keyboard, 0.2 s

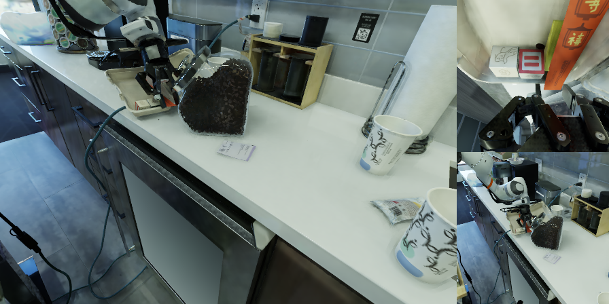R -145 262 605, 36 82 -44, 77 1 64, 41. Camera 303, 5 57 82, 100 -8 0

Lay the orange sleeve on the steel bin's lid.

> d1 f1
